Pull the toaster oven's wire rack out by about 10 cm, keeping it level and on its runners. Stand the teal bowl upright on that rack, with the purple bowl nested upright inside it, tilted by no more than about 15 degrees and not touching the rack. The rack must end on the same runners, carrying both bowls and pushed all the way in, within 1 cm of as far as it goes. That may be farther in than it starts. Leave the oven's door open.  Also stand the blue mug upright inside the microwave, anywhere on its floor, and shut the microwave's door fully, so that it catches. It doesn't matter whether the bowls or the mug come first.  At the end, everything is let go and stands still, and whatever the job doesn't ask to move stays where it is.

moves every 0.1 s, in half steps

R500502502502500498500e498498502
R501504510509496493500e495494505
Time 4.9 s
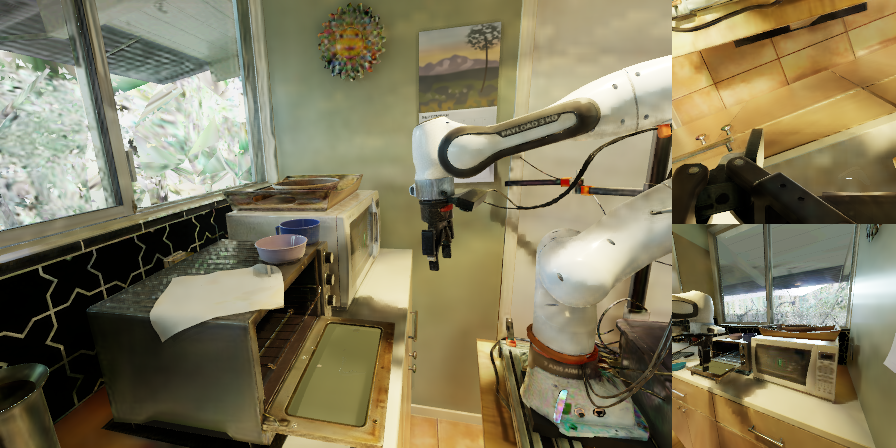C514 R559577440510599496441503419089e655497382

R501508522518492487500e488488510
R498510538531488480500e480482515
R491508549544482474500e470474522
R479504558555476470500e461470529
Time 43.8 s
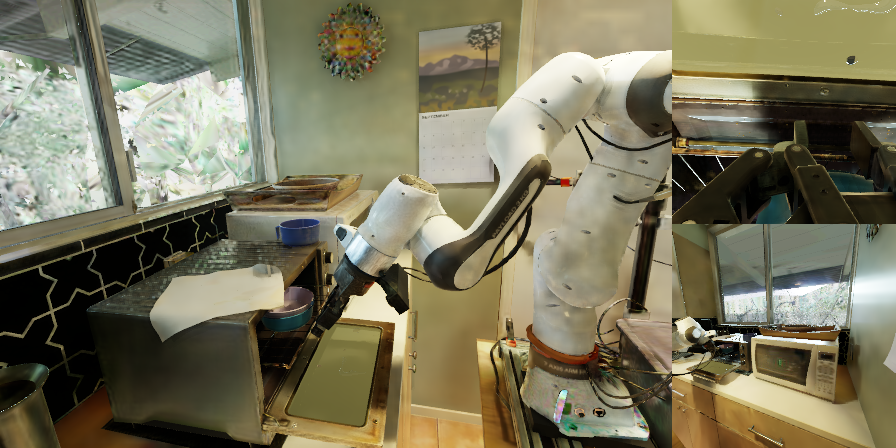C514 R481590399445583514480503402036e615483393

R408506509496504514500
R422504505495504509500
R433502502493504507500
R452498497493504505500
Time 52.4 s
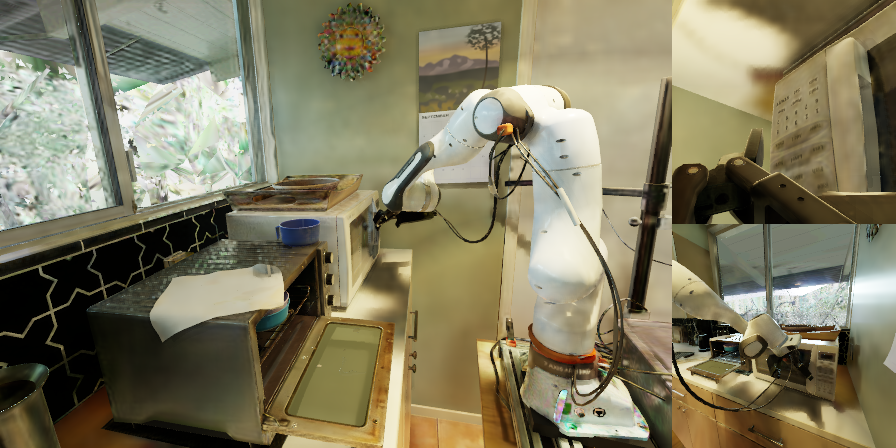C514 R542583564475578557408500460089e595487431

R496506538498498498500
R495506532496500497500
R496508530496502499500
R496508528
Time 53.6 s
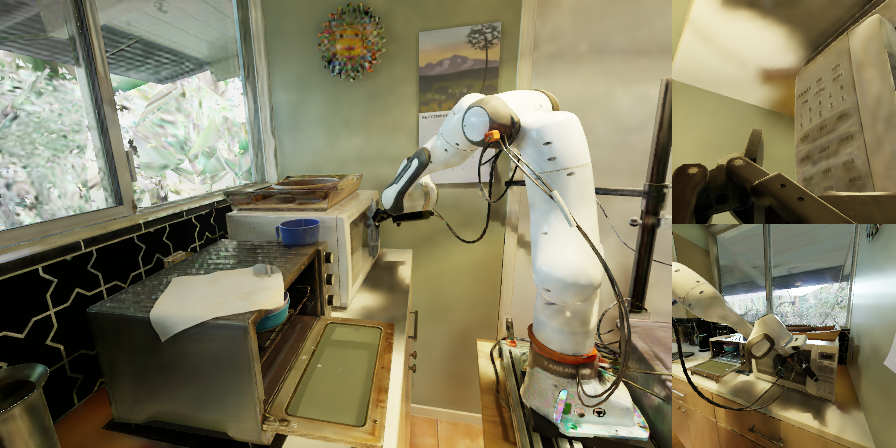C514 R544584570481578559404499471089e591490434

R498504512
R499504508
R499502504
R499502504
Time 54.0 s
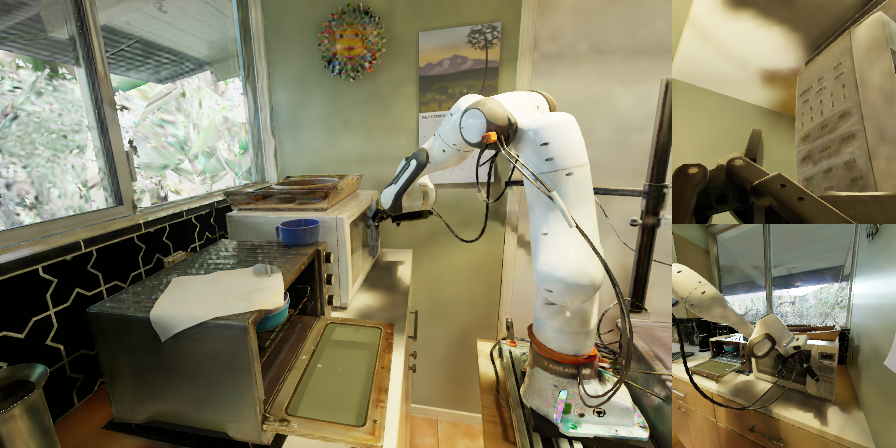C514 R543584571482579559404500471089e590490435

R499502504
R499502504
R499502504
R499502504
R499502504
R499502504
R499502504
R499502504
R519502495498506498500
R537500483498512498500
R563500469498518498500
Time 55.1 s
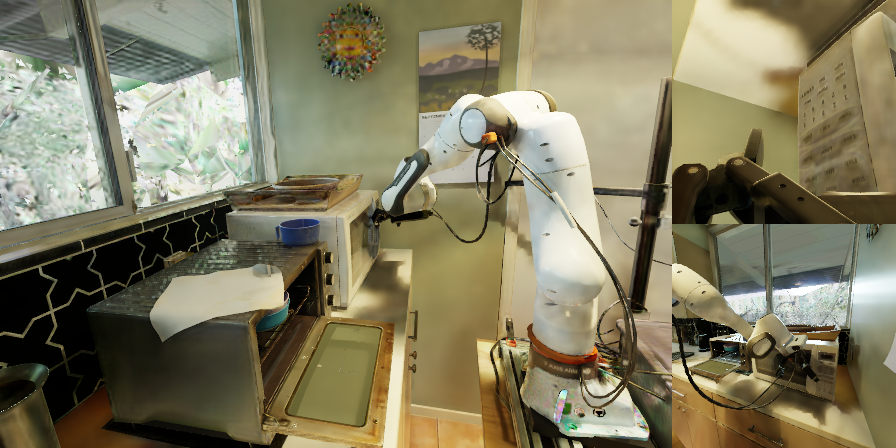C514 R544584570484578560403499474089e590490434

R587500456498522498500
R594500453496522497500
R597500446496522497500
R596500441496522497500
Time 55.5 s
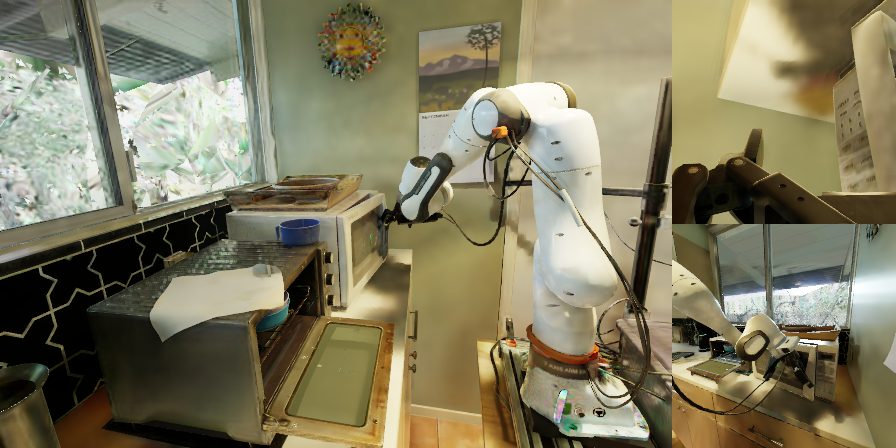C514 R555584564491578562401499487089e597486429

R594500439496524497500
R593500433496524497500
R594500427496526499500
R592498425496526499500
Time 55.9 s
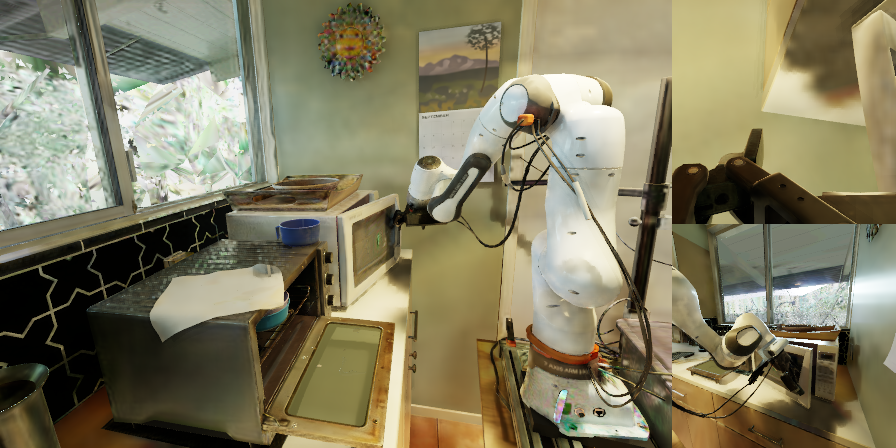C514 R566584556499578563400500499089e610484424

R589498420496526499500
R587498416496528499500
R583500415496526499500
R582500409496528499500
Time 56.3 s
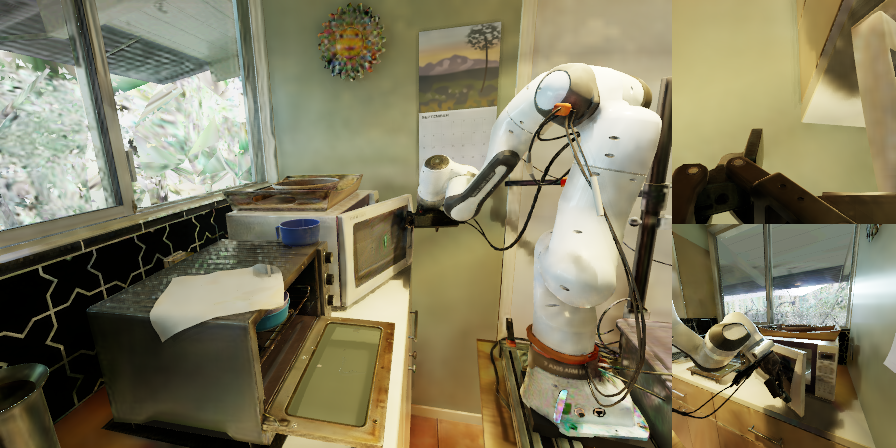C514 R576584547507578562401500512089e623483417

R581500405496528499500
R579500403496530499500
R576500398498530500500
R572498393498530500500
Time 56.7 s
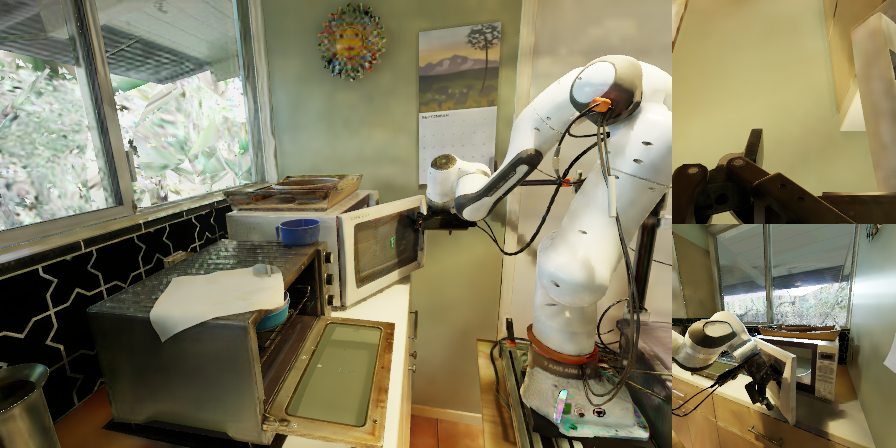C514 R585584535515578560403500525089e634485408

R568498395498528500500
R564498392498528500500
R561498390498528500500
R557498389498528500500
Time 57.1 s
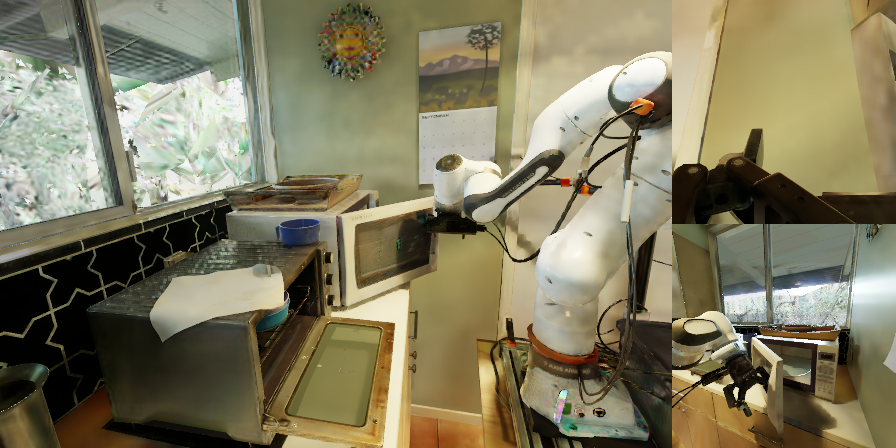C514 R592584525522578558407499537089e641487399

R553498385498528500500
R550498382498528500500
R546498383498528500500
R542498381498524500500
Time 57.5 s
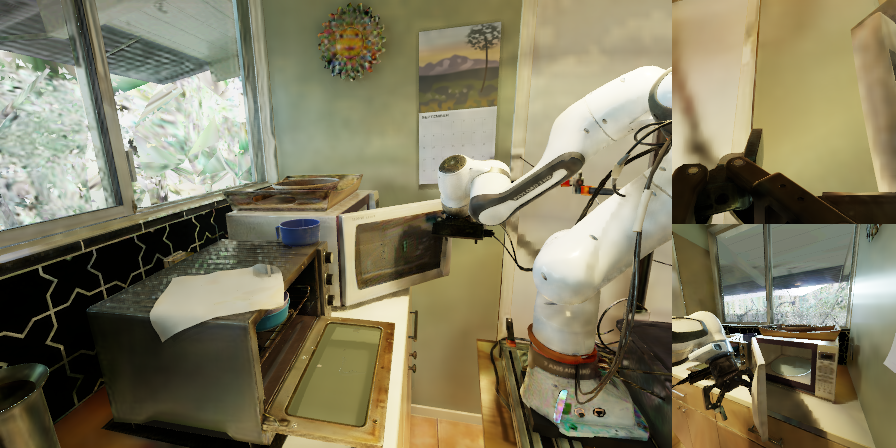C514 R599584510532578554414499551089e649493387

R538498378498522500500
R533498386498518500500
R529500389498514500500
R526500393498510500500e564592410
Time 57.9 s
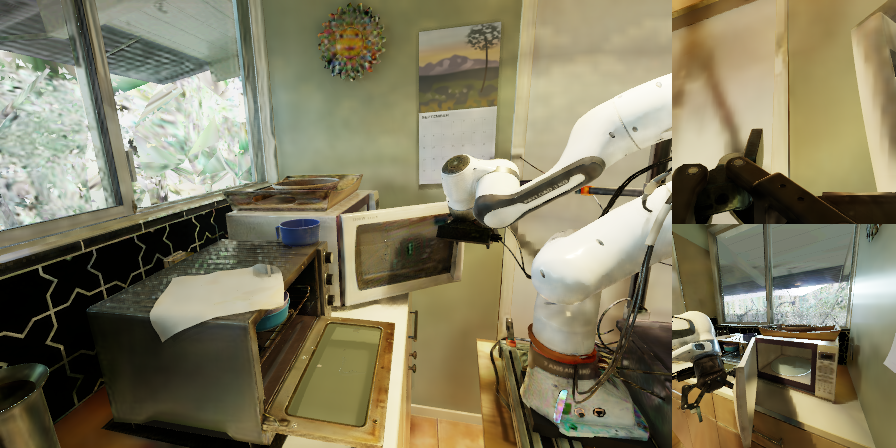C514 R603584496538578549420500560089e655500377

R518500404500508502500e560588424
R511502413
R487498425500498502500
R466496432500490502500
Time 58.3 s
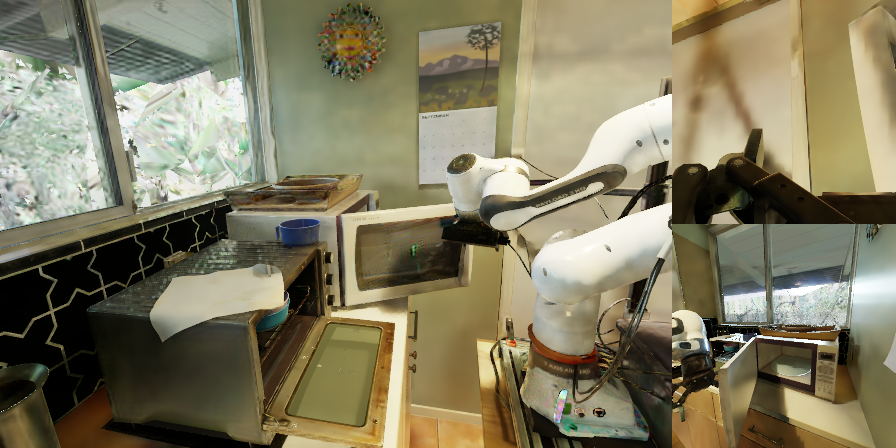C514 R604582487539578549423500563089e661508371

R441468433498478502500
R428444429496470501500
R424412424492460503500
R429388423487454504500
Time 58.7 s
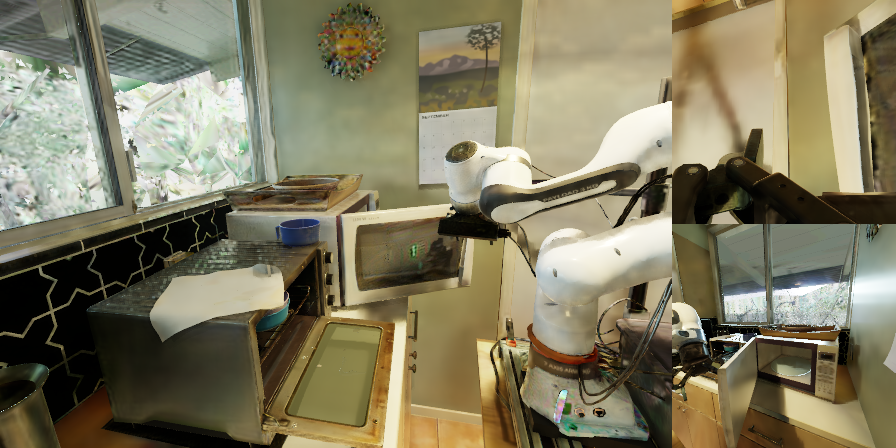C514 R596575481535578552418499557089e667513371

R433382419481448505500
R437384418477444507500e563558542
R439390418473442508500e549540550
R439392418471440508500
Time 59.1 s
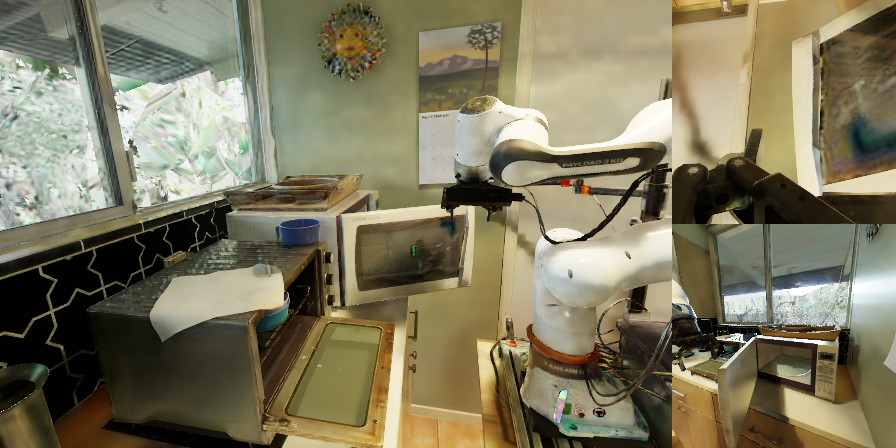C514 R587554471518584551406499535089e676521378

R455428435477454505500
R471462453484470500500
R482492469490480497500
R489506476492486497500
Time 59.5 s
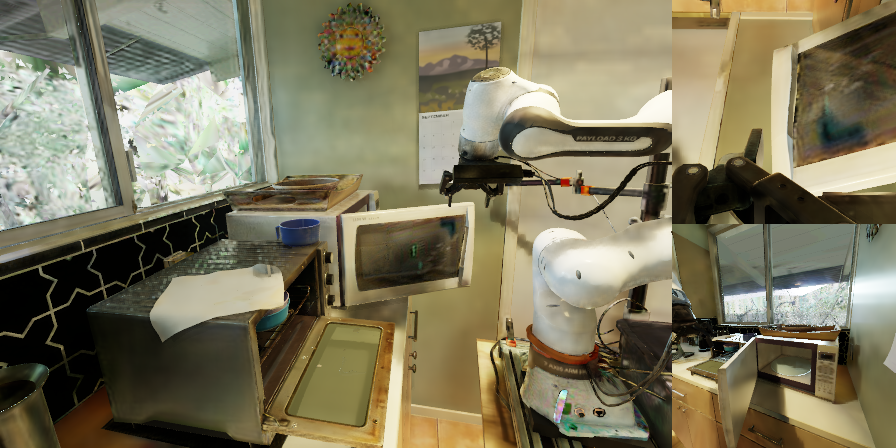C514 R583546467510587548403498524089e679522383

R489510478492488497500
R489510478492488497500
R492508483494492497500
R496504487498494498500
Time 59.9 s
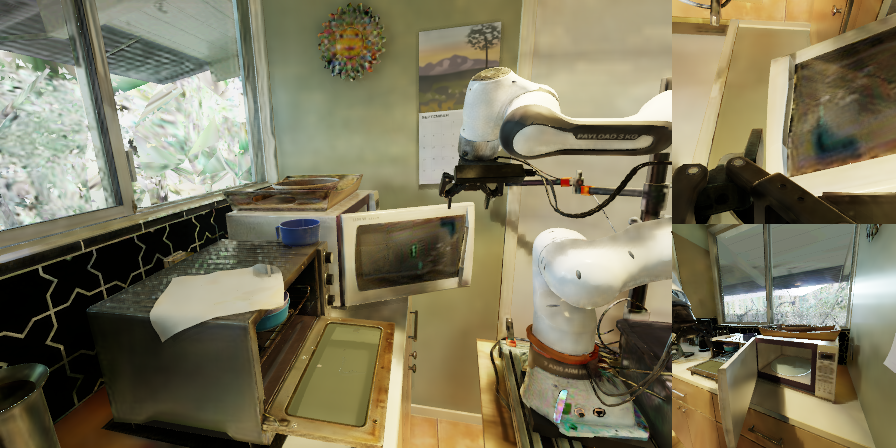C514 R582547465508588546402499520089e679522383

R499502494
hold
hold
hold
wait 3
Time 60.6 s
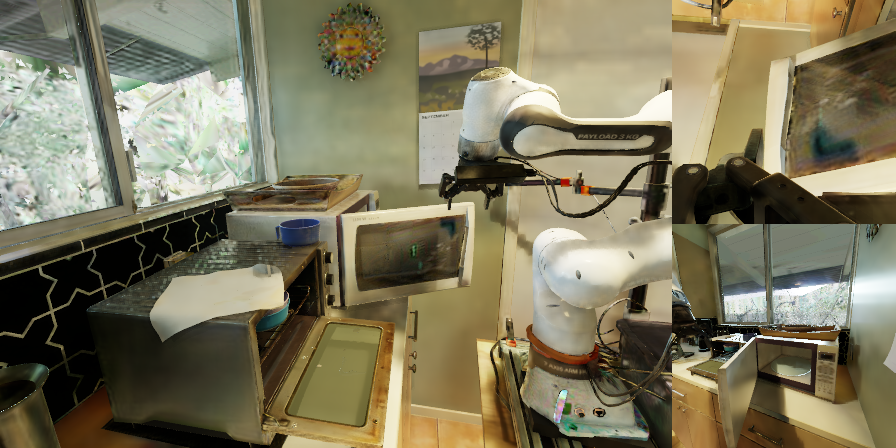C514 R582547464509589546402500518089e679522382

hold
hold
R498500500e498500498
R493500495498496500500e498498498
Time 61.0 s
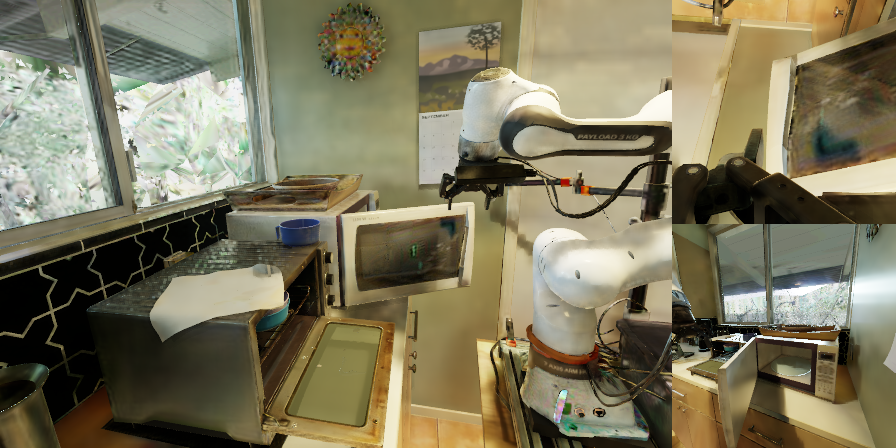C514 R582547464509588546402500519089e678522382

R486502488496492499500e495496493
R476502482494486499500e491494491
R467504477492480499500e488490486
R457504473490474499500e483484481
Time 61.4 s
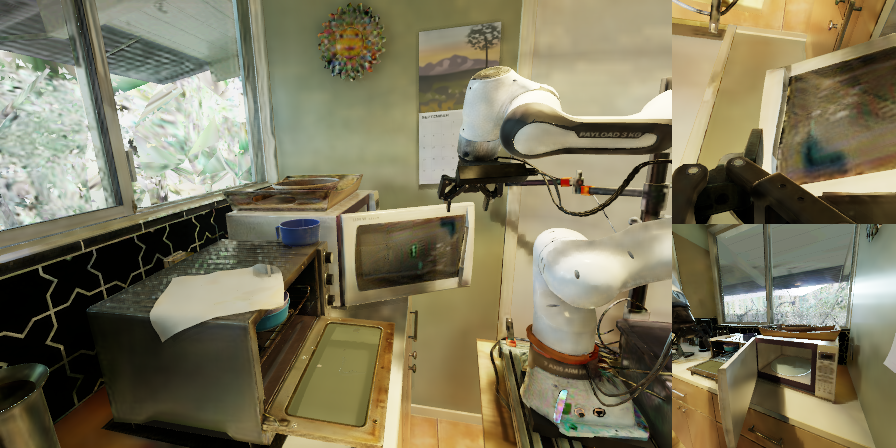C514 R579548460506590543401501511089e678521381

R448504468486468500500e477480476
R441506465486462500500e472474474
R433504460484458500500e468470473
R426502457484456500500e464466472
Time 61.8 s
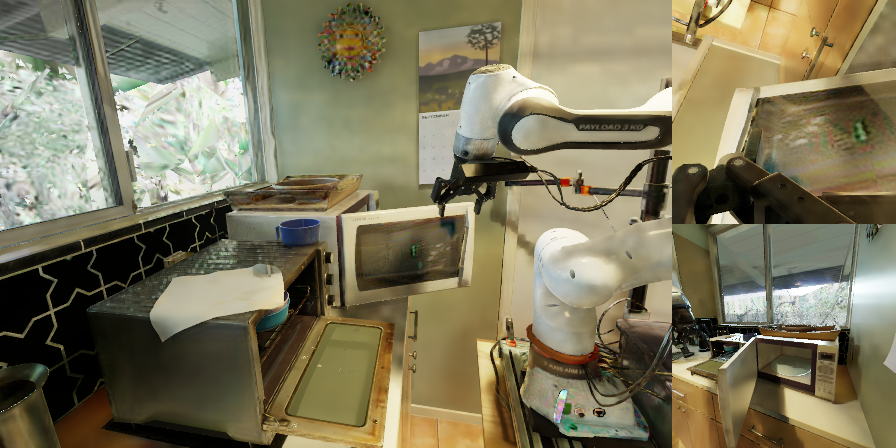C514 R571549453498593536400501491089e675520377

R418500453484452502500e460464472
R412496451485448504500e456462471
R406492450485446506500e452460471
R402488449487444508500e450458472
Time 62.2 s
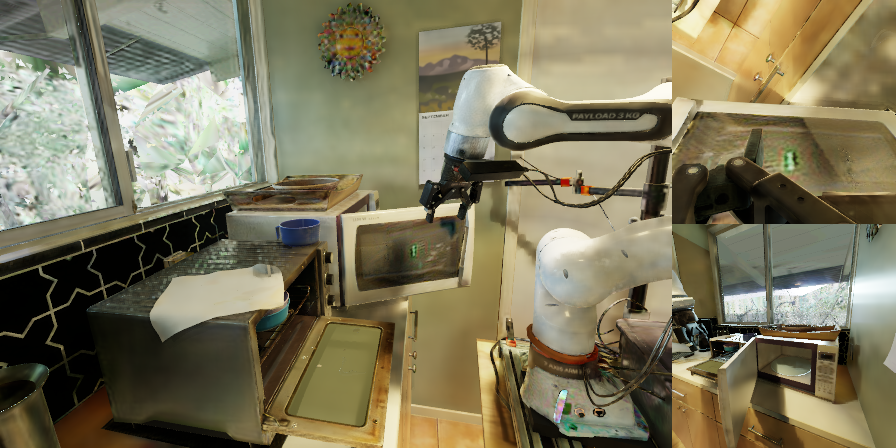C514 R561550445488595527405497468089e671517373

R396486450488442510500e446458472
R392484452490442513500e443456473
R390480453491440517500e439456475
R387478457493440519500e437456476
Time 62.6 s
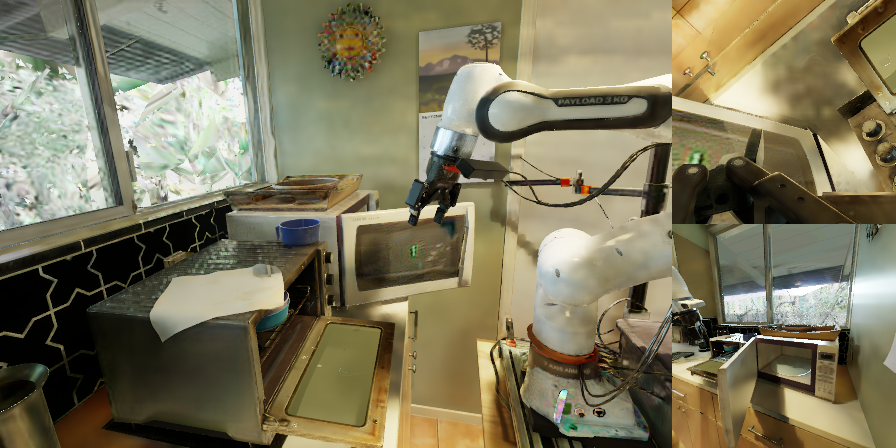C514 R546550436474595515420488441089e664513368

R385474461497442522500e436458478
R384472467498444524500e434458480
R383470473502446527500e434460484
R384468479506448529500e433460486
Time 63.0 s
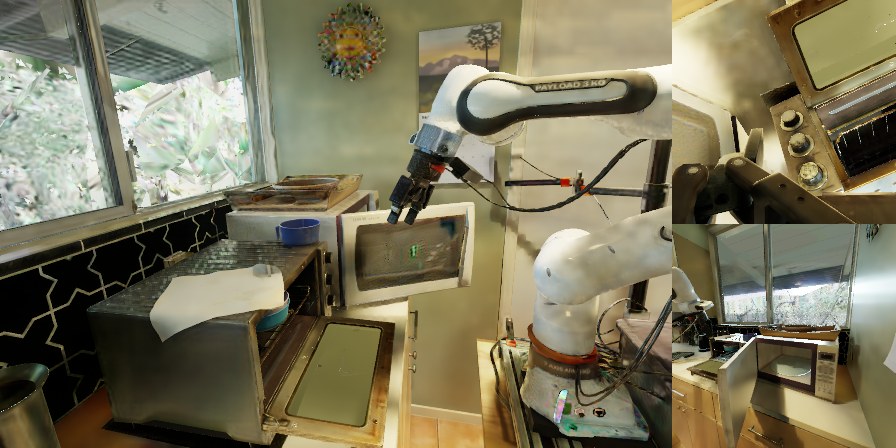C514 R527547428457590502447477419089e655509363

R387466485507452531500e435462488
R390464492511454534500e435466490
R393462498513458534500e436466493
R396462505517462535500e436468495
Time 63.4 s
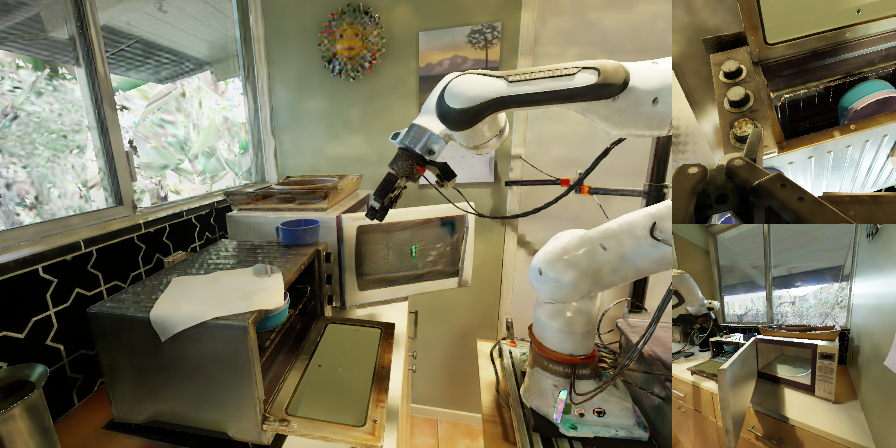C514 R513543426444583495469473409089e648505360

R401464512519468535500e438470497
R406466518519472535500e439472499
R414468524521476533500e441472501
R419470528522480532500e443474504
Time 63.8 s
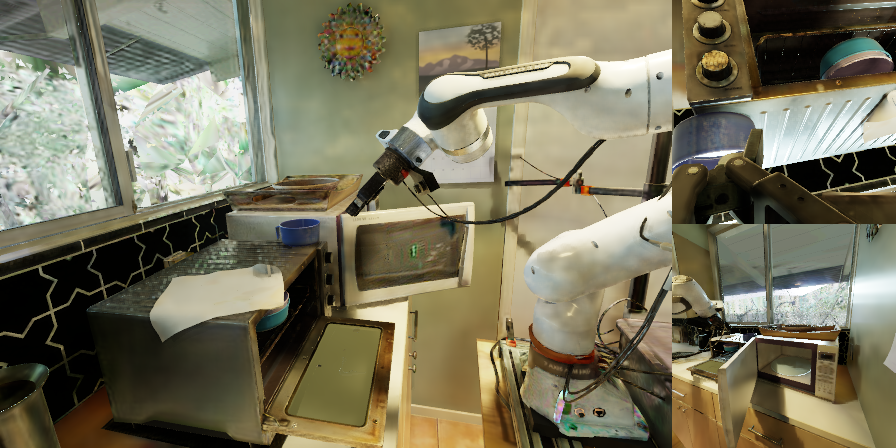C514 R499539428429570492491480403089e638502359

R426472534522484530500e445474506
R432474536522486530500e448476508
R438476539522490528500e452478509
R445478540523492524500e454480509
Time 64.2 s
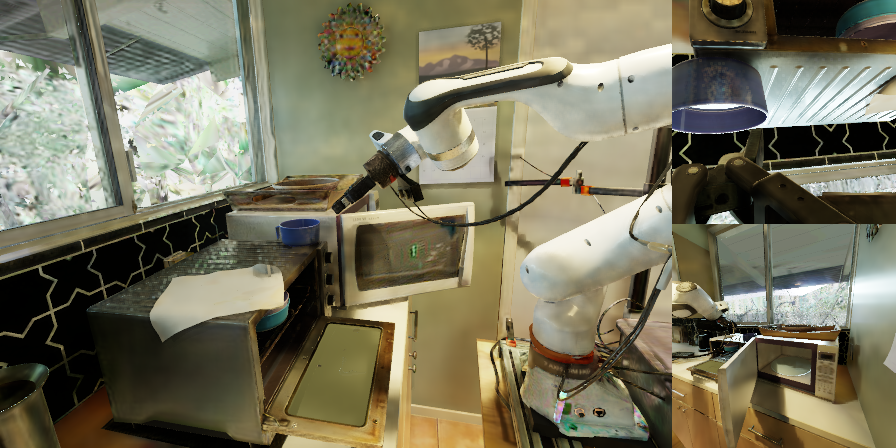C514 R490537433420559494500490401089e631499359

R450482539521494521500e458482510
R456482536519496519500e462484511
R461484535518498517500e468484511
R467486532516500515500e472486512
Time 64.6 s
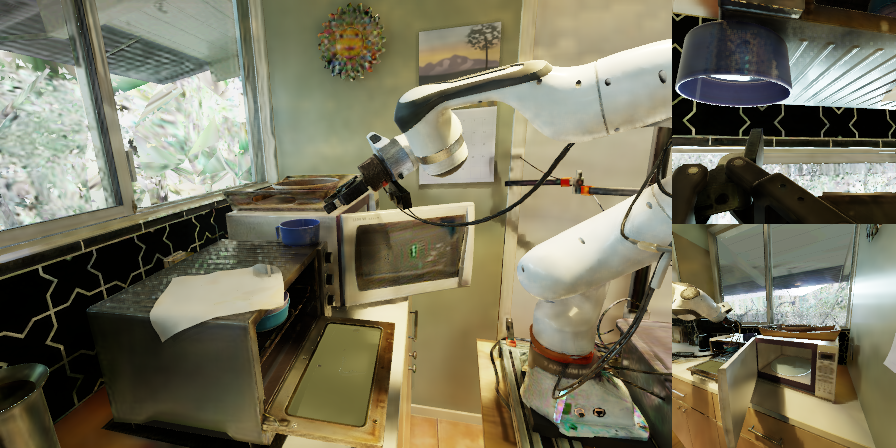C514 R485536439415552498502500400089e626498359

R472488528514502512500e476488511
R476490523513502510500e480490509
R479490517509502507500e485492508
R482488512507500505500e489492508
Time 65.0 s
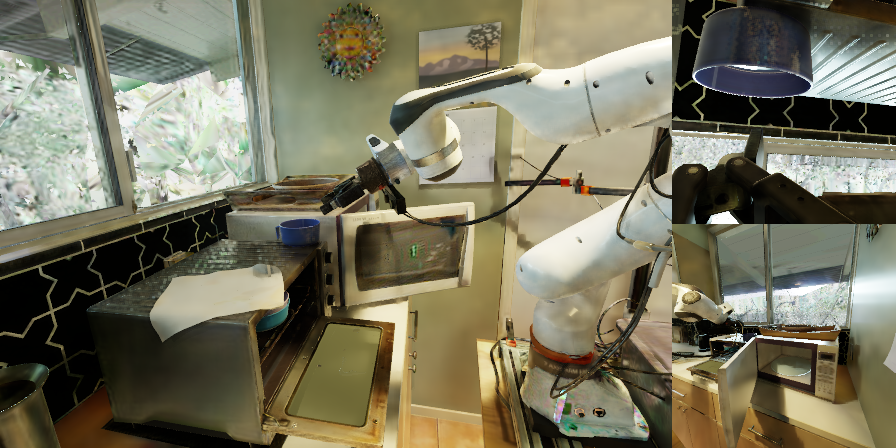C514 R483536442412548501502505400089e624497359

R485488508e493494507
R487486504
R490488502
R490488501
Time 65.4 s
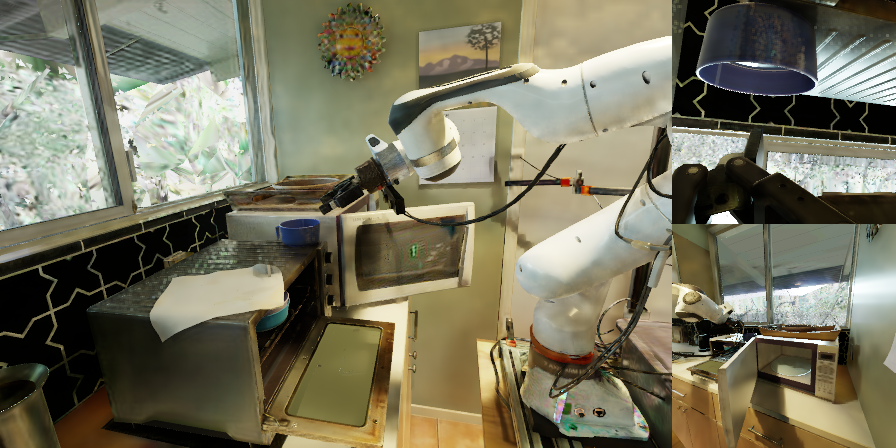C514 R483536442412548501502507400089e623497360

R490488501
R490490501
R494494501
R496498501
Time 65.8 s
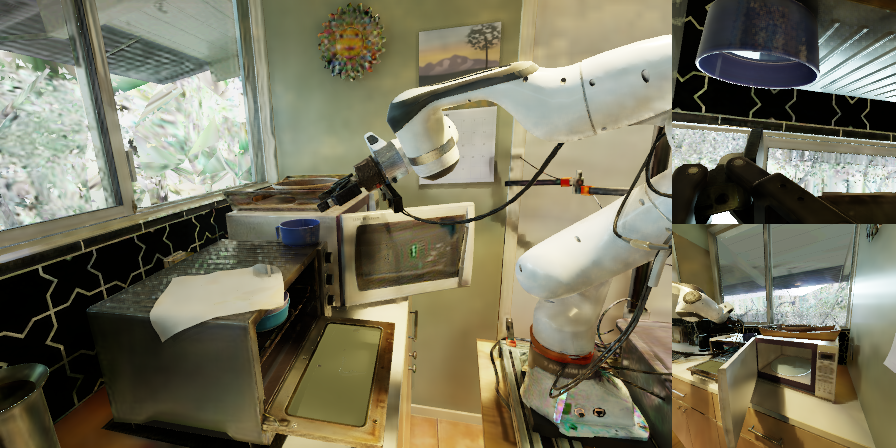C514 R481535442412547502502507400089e622496360

hold
hold
hold
hold
hold
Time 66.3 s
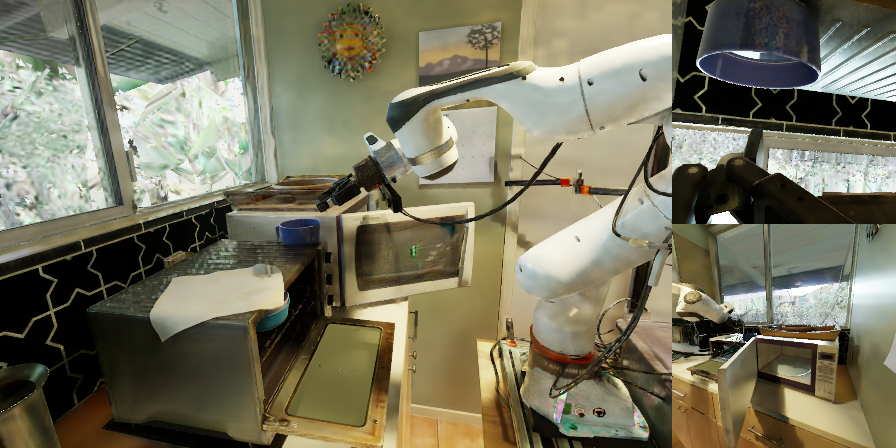C514 R481535443412547502502507400089e622496361

R486508498500500500482
R472516500500500500482
R458524500500500500468
R449528505500500500478
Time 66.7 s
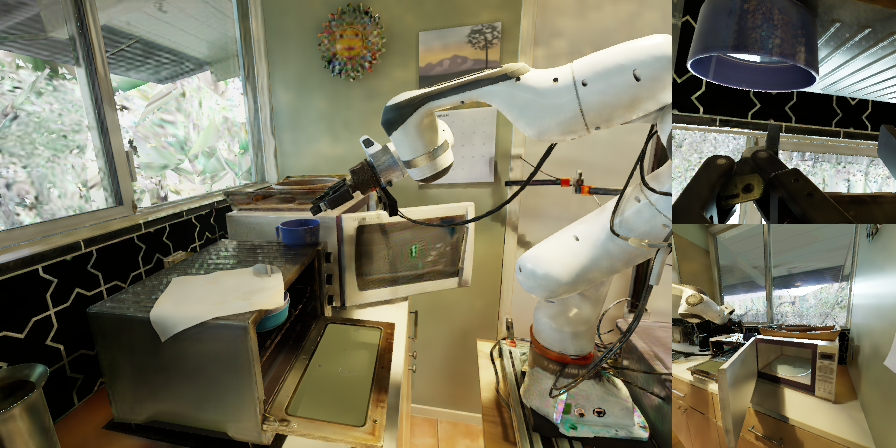C514 R479536442412547502501507400069e621495361

R446534508500500500466
R446538510498500500476
R450546509498500500480
R452550507498500500487
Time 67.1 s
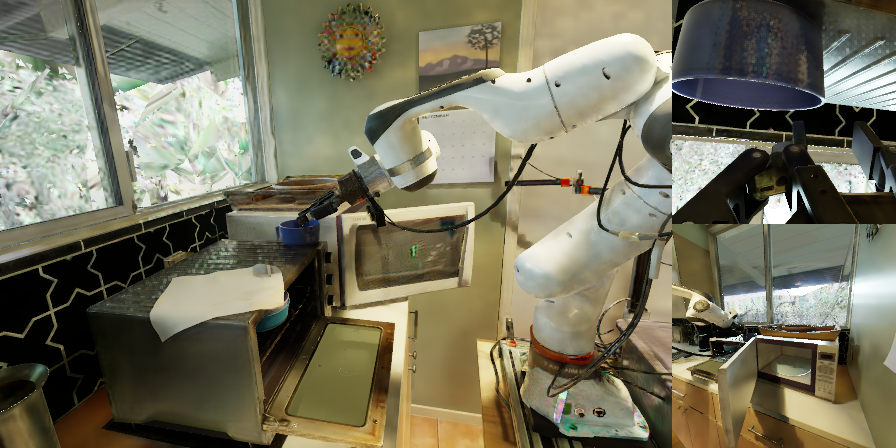C514 R471543442412547502501507400036e614491367

R463544507
R471534506
R483518506
R489506504
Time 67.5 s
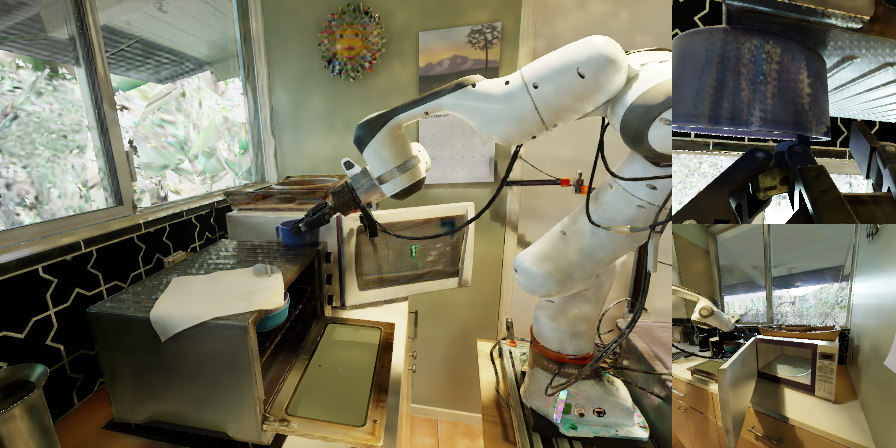C514 R467549442412547502501506400034e610489371

R495498503502500500466
R497496504502500500466
R498496502502500500469
R500498502502500500479
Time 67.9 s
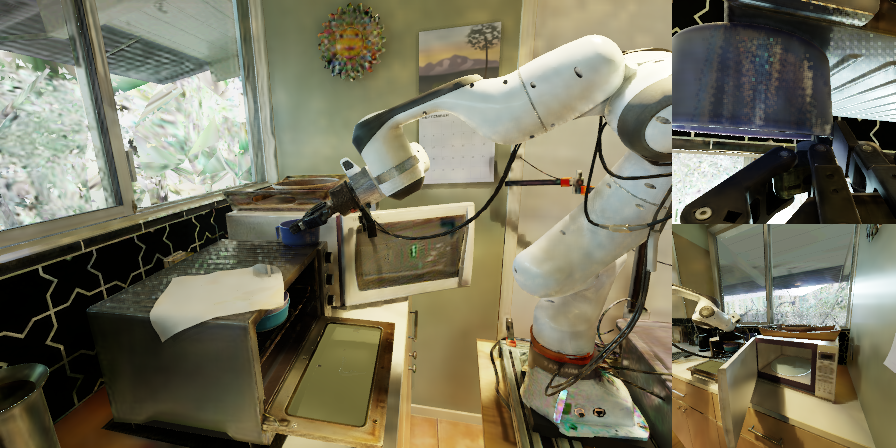C514 R466549443412547502501506400008e609489372

R500500502502500500489
R500500500500500500495
R500500500500500500495
R500500500500500500495
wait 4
R502470498
R504442499
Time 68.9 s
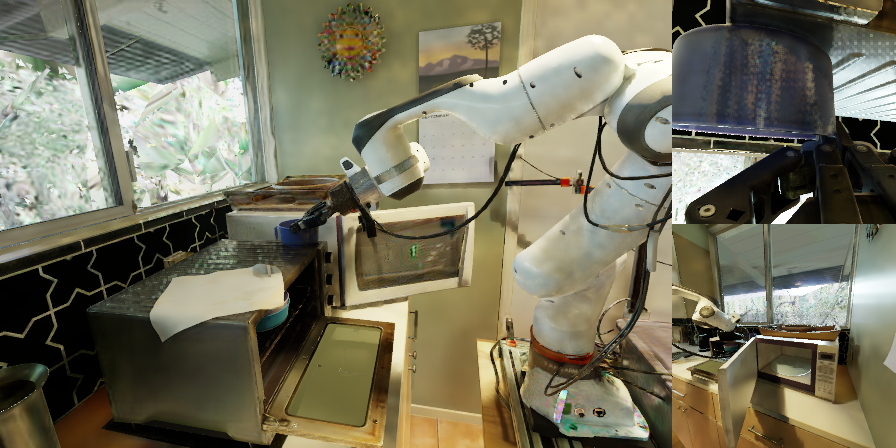C514 R466548443412547502501507400005e610489371

R540420490
R578404479
R604416467
R620438457
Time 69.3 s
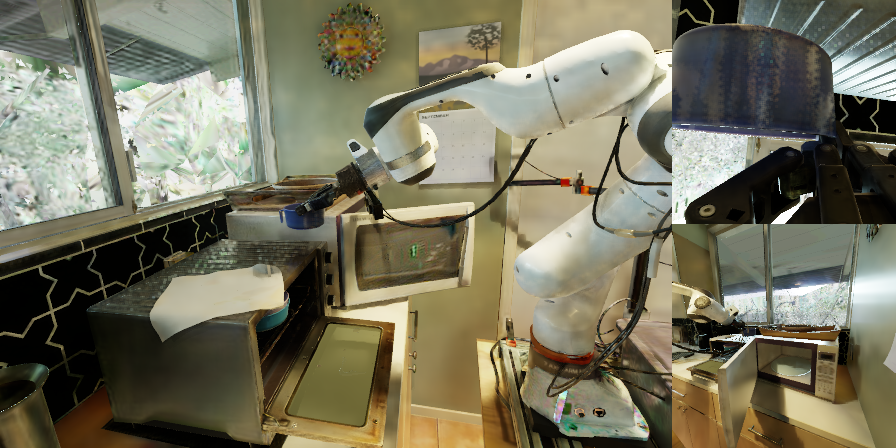C514 R472537443411546503501508400005e616492366

R626458452
R601476460
R601480471
R604482481496498497495
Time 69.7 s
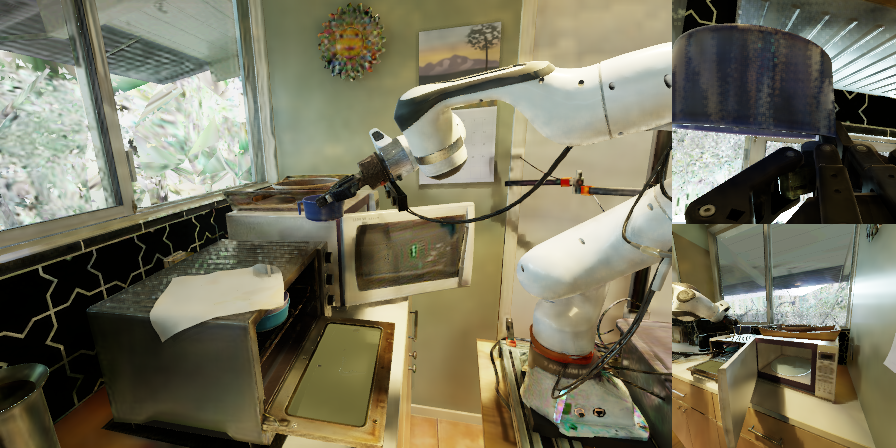C514 R485532440411546503501509400005e627500357

R613478488494498497495
R591482487494498497495
R585486502494496499495
R582492518494494497495
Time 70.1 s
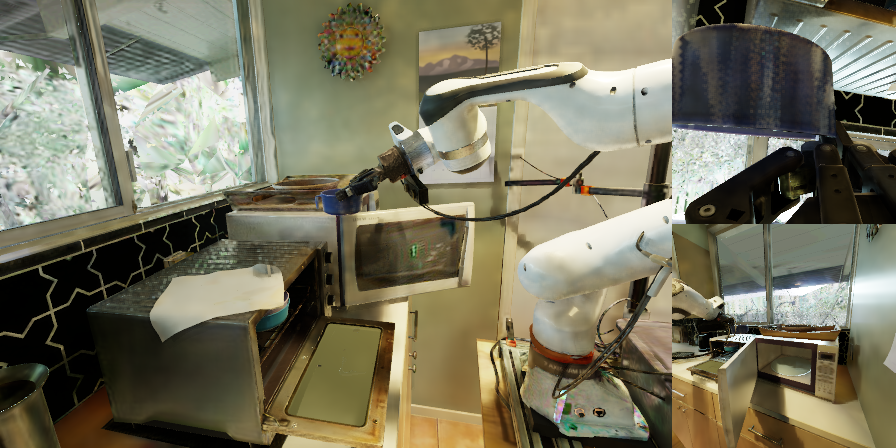C514 R497529442411546503502510401005e633505352

R586492537494492497495
R567494528494492499495
R557498541496492499495
R549504554496490497495
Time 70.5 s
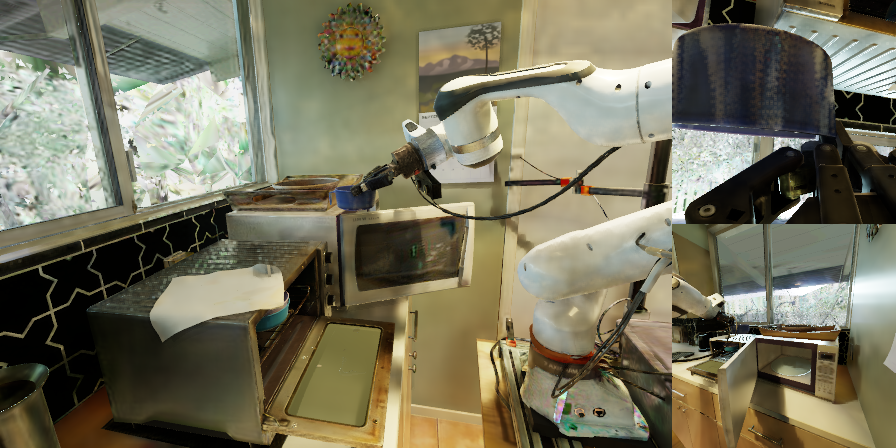C514 R505528448411546501503509400005e636505354

R548506570498488498495
R536506558496490497495
R531504565496488497495
R528502569497486495495
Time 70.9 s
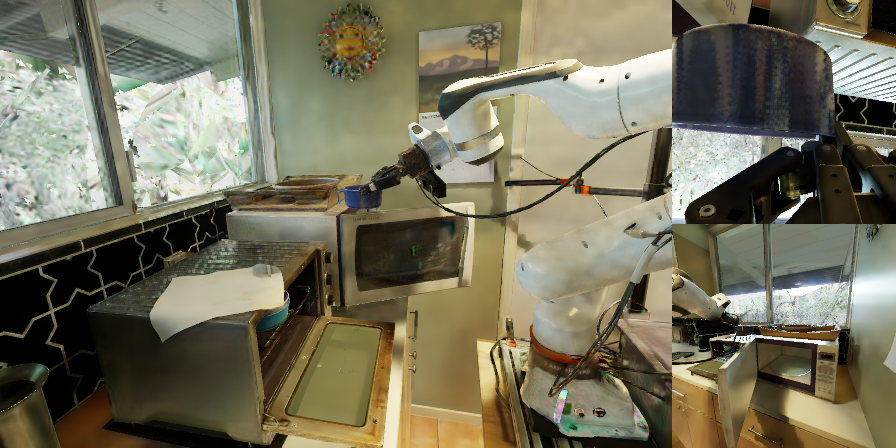C514 R511529458411546499506509401005e633500358

R533498580497486495495
R525498564496488497495
R526500569496488497495
R528502571496486497495
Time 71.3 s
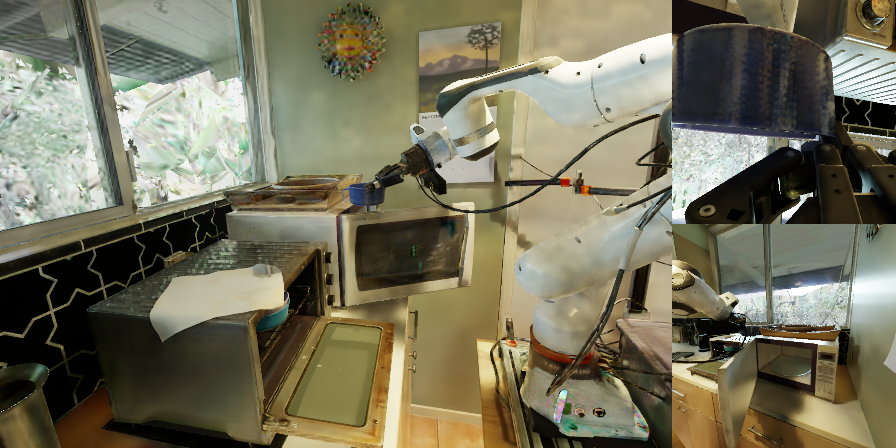C514 R515529469411546496509509401005e629494366

R533500580496486497495
R527500563496488497495
R527502567496488497495
R528504569497486495495
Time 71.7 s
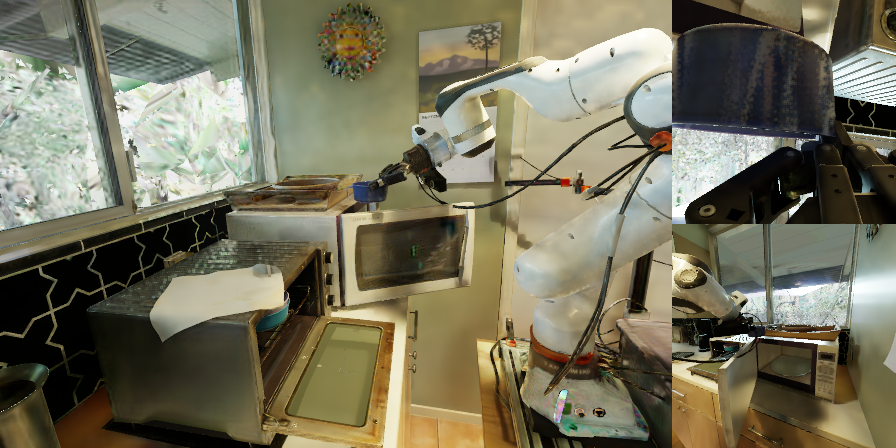C514 R519529480411545494512510401005e626489375

R535502578497484495495
R529502561497486495495
R529504567496488497495
R530506569497486495495
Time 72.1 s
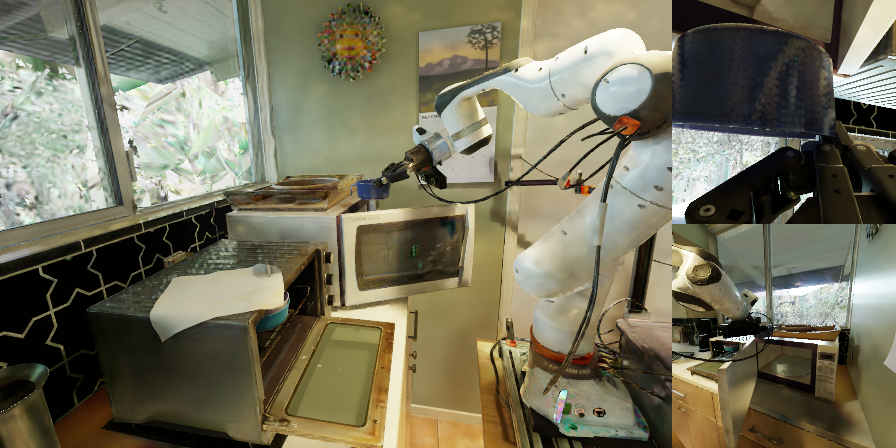C514 R523529491411545491515510402005e622485385

R535506578497486495495
R529506561497488495495
R531508565495486495495
R532510569495486495495
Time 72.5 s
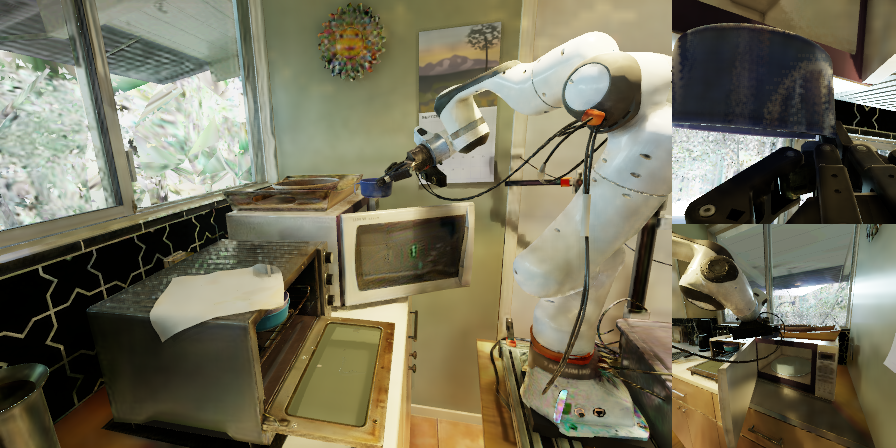C514 R527530501412545488518510402005e619483395

R537510578497484495495
R531510563497488495495
R529524563497486495495
R529534563495486495495
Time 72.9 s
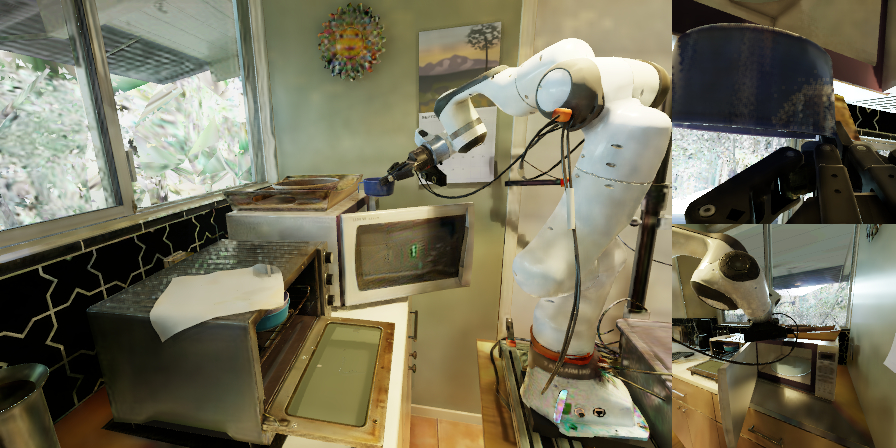C514 R531531512412545486521511403005e615482406

R532542569495486493495
R528536555495488493495
R523550548497488493495
R520562541497488495495
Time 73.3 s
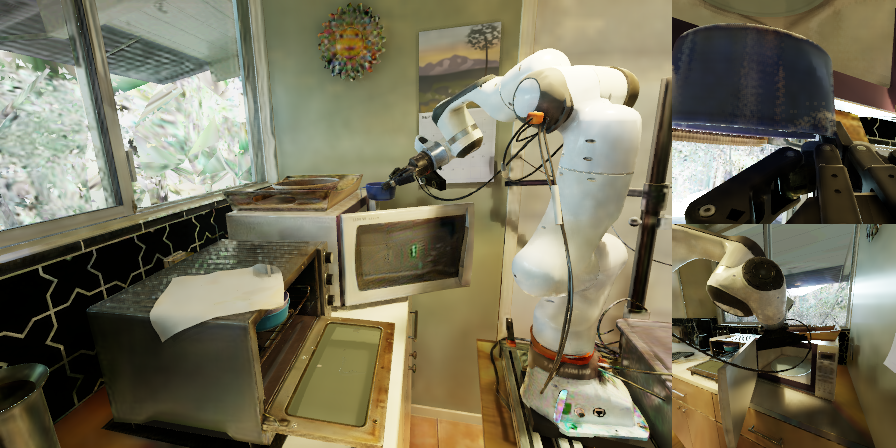C514 R534537522413545483524511404005e611482417

R520574539497488495495
R518558527495490495495
R513564520494492497495
R508570511494492497495
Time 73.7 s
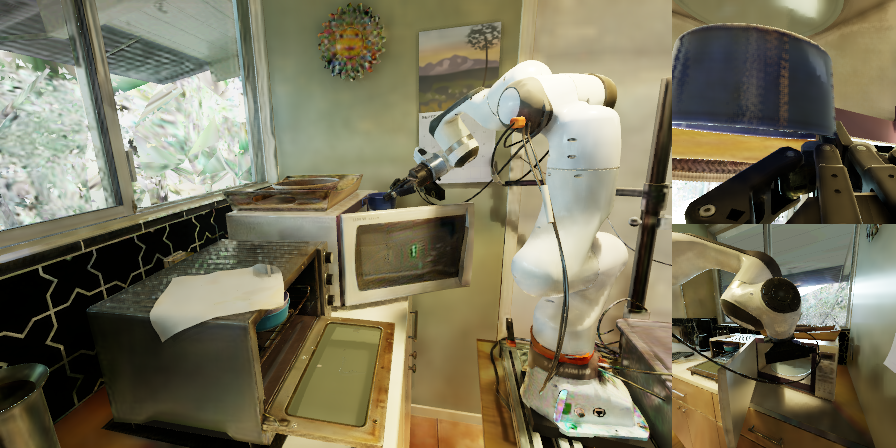C514 R536547528414547481526510404005e608484426

R507582509496492499495
R505564505496494499495
R503568505
R501572504
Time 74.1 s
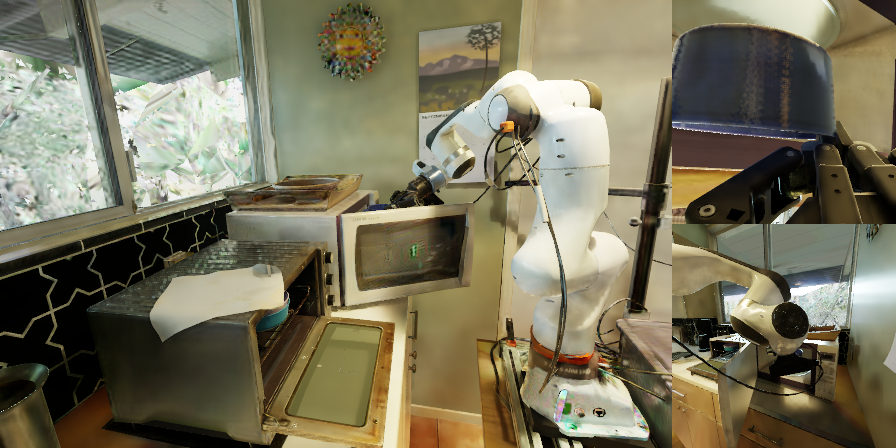C514 R536558529415548479529510405005e606486431

R499578504
R500566500
R500562498
R499552496
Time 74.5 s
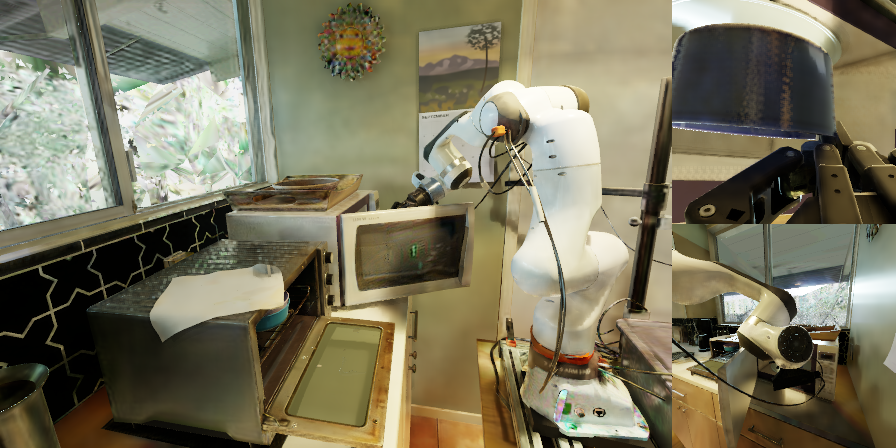C514 R536569531415548479529510405005e604488437

R499544496
R499538494
R499532492
R499528492
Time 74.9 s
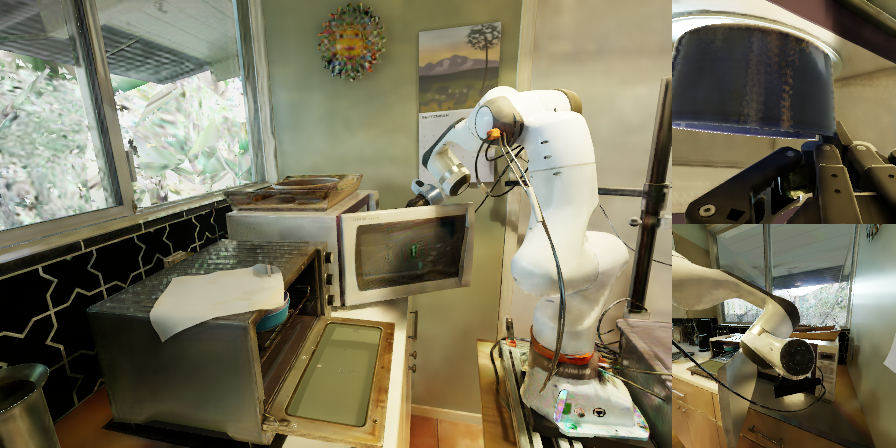C514 R536575532415548479529510405005e603489439

R499524490
R499520490
R498520490
R498520490
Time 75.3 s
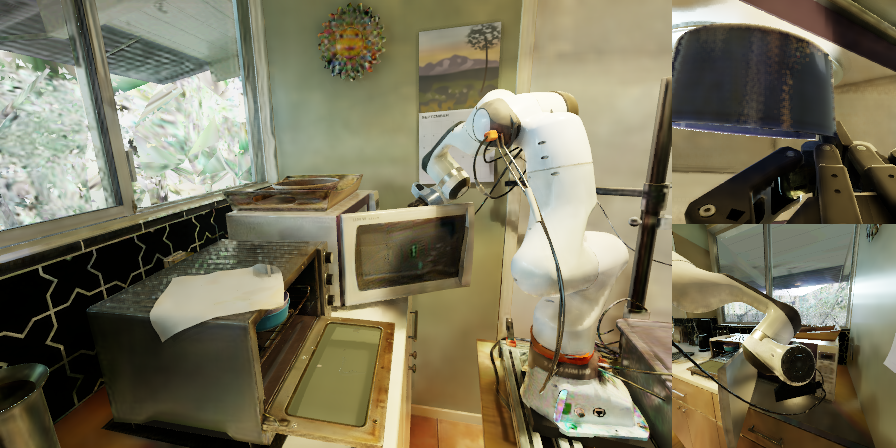C514 R536578533415548479529510405005e602490441

R498516488
R498510488
R498504488
R500500488
